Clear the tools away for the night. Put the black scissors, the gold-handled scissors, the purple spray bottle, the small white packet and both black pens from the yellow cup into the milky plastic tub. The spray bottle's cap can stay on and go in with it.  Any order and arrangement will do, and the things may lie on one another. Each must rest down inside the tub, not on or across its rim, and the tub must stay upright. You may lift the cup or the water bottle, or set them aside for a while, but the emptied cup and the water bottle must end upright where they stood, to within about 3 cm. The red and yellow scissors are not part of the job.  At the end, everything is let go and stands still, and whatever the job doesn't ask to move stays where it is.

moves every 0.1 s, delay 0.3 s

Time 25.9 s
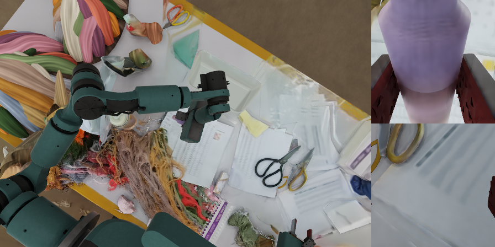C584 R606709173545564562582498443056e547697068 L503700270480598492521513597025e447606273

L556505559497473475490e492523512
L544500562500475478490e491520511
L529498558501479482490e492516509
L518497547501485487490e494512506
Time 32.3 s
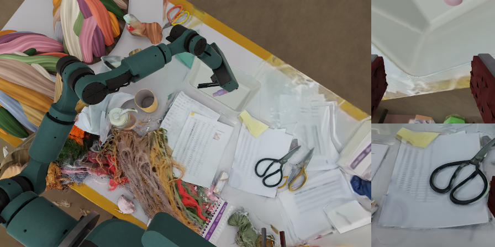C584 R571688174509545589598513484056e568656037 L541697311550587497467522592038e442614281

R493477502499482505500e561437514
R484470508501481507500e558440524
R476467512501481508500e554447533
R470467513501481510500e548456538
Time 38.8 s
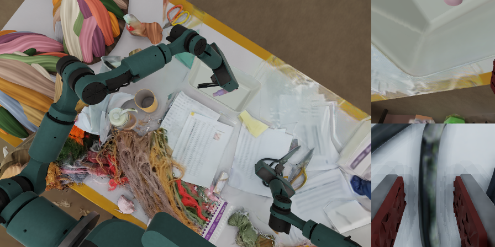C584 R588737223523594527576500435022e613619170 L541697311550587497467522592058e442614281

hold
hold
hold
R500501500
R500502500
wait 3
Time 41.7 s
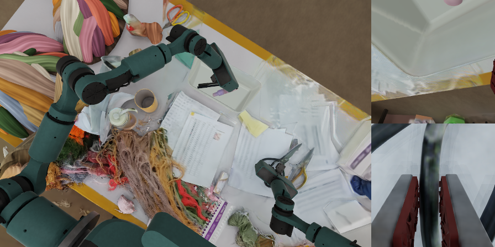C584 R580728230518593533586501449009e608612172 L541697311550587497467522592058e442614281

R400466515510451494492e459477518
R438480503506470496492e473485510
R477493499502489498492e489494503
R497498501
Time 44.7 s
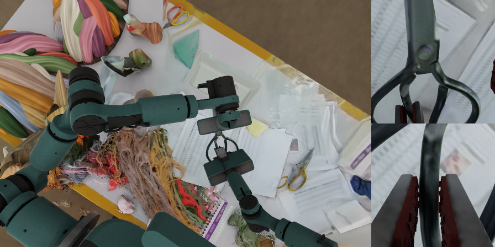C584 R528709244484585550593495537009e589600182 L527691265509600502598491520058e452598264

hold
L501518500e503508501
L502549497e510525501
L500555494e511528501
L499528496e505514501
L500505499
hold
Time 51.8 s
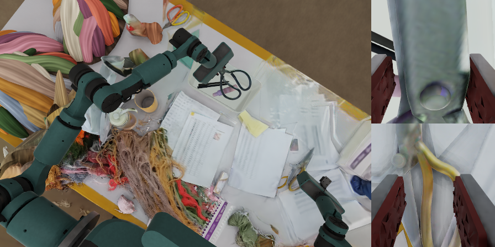C584 R621717215529591530572499431022e620595150 L532721326536592515568463564031e447627277

L500503499
hold
hold
hold
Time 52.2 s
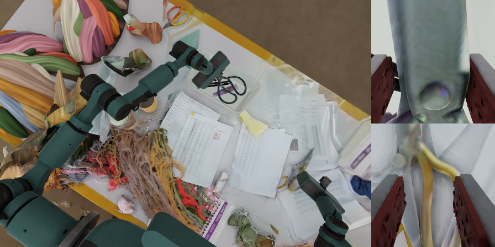C584 R621717215529591530572499431022e620595150 L532730325536592514568464564031e449637275

hold
L500500500500500499514
L500500500500500499511
L501499500500500500506
hold
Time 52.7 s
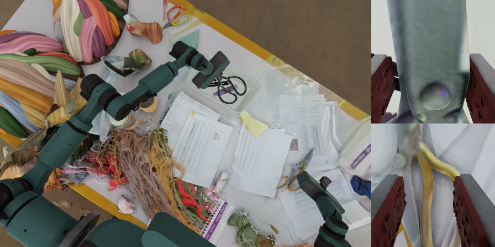C584 R621717215529591530572499431022e620595150 L533730324537592514567463564039e449637275

hold
hold
hold
hold
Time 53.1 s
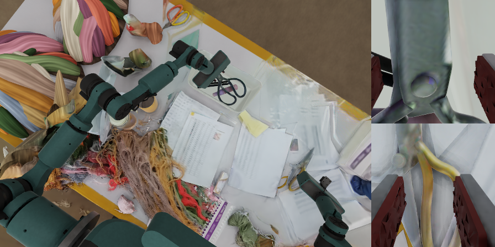C584 R621717215529591530572499431022e620595150 L533729325537592514567463564042e449636276

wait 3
L500482502e498485504
L501439504e492453510
L501405503e486432510
L501419500e486444505
L501463500e494476501
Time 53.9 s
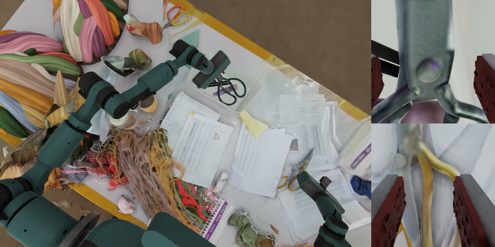C584 R621717215529591530572499431022e620595150 L532719324536592513568464564042e448629277

L499494500
hold
hold
hold
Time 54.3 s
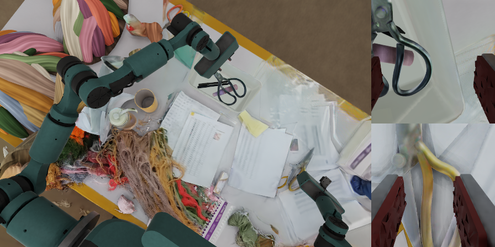C584 R621717215529591530572499431022e620595150 L533697325537592515567462564042e444613279

hold
R500516502e503513506
R500546502500499500500e507538515
R498552500e506542515
R498527498e502521507
R499505499
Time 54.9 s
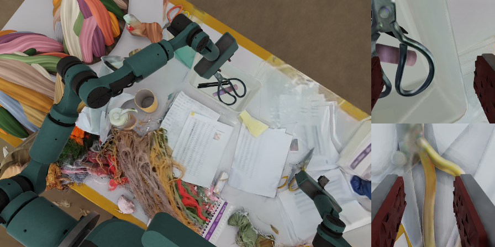C584 R621726215529591530572500431022e621600152 L533697325537592514567463564042e444613279

hold
hold
hold
R500503500 L500500500500500500517
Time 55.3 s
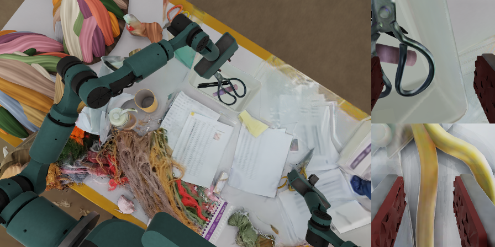C584 R620733214528591530573500431022e622608155 L533697325537592514567463564042e444613279

R500505500 L500500500500500500517
R501505500 L500499500500500500505
R500504500
R500504500
R500504500
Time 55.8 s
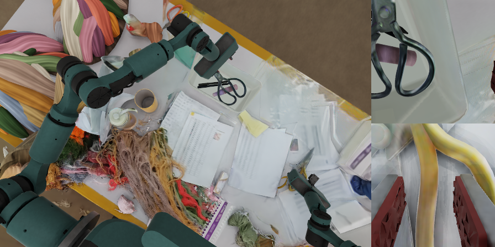C584 R620734215529591530573500431022e622609155 L533697325537592514567463564059e444613279

R500503500
R500502500
R500503500
R499503501
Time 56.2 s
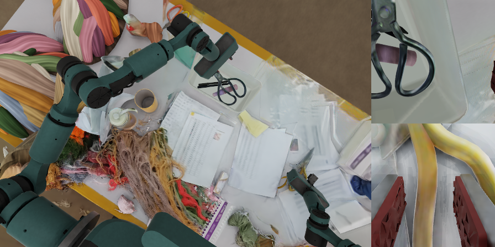C584 R620736215529591530573500431022e622610156 L533697325537592514567463564059e444613279

R500503500
R500503500
R500502500
R500502500
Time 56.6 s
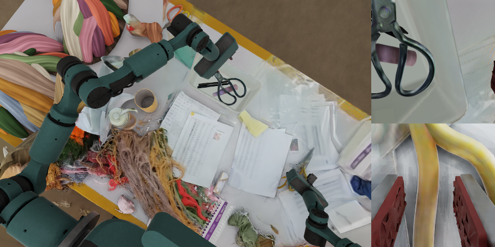C584 R620737215529591530573500432022e622611156 L533697325537592514567463564059e444613279

R500503500
R500503500
R500502500
hold
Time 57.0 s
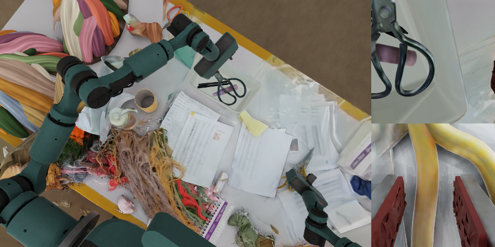C584 R620738215529591530573500432022e622612156 L533697325537592514567463564059e444613279

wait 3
R501497501
R502493502
R502495502
R502498502
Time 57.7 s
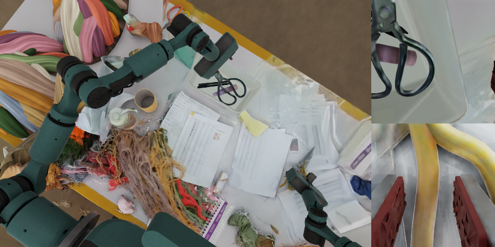C584 R620737215529591530573500432022e622612156 L533697325537592514567463564059e444613279

R502499502
R502499503
R502499503
R502499502
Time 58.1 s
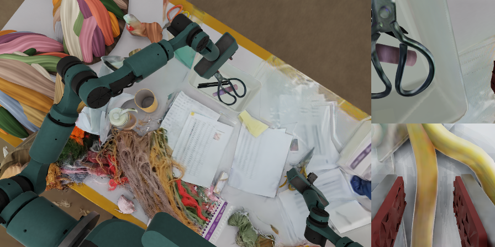C584 R621737216529591530573500432022e622611156 L533697325537592514567463564059e444613279

R501500502
hold
hold
hold
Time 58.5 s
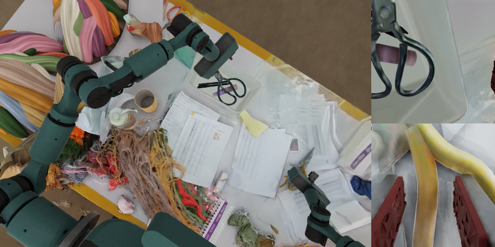C584 R622736217529591530573500432022e621611157 L533697325537592514567463564059e444613279

hold
R501501500500499500491
R501502500500499500491
R500503500
R500503501
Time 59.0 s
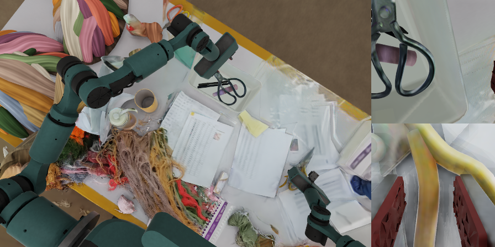C584 R622736217528591530573500432017e621611157 L533697325537592514567463564059e444613279

R500504500
R501503500
R500503500
R500503500
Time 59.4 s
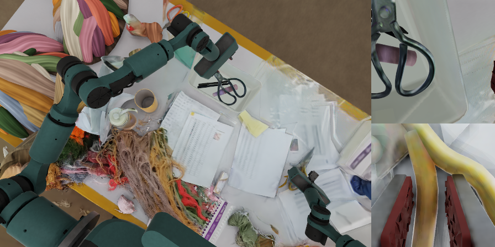C584 R622737218529591530573500432014e621612157 L533697325537592514567463564059e444613279

hold
hold
hold
hold
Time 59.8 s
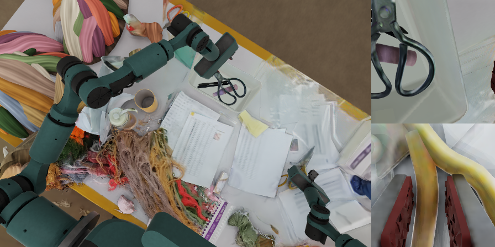C584 R622737218529591531574500432014e621612157 L533697325537592514567463564059e444613279

R500501499500500500486
R500501499500500500486
R500501499500500500490
R500501499500500500490
R500501499500500500490
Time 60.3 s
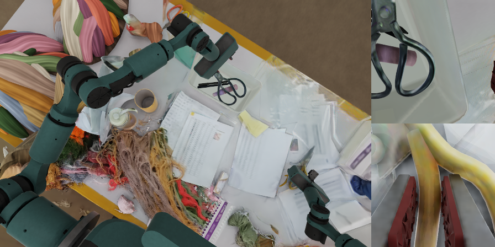C584 R622738219529590531573500432011e621613157 L533697325537592514567463564059e444613279

hold
hold
hold
hold
